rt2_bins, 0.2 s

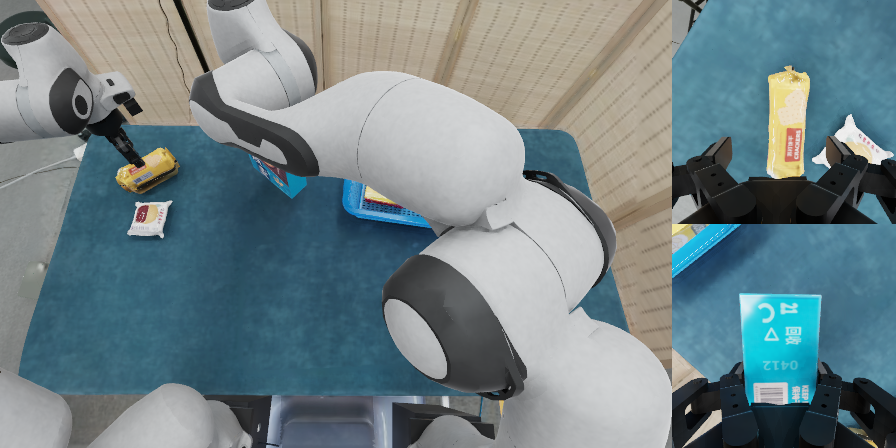R 586 160 217, 0 0 -100, -78 63 0, 50. L 606 518 123, 0 0 -100, -75 -66 1, 85. Camera 135 -1 866, 39 2 -92, 6 -100 1

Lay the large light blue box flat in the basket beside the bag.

0 128 123 157 127 127 130 165 128 128 128 128 128 128 0
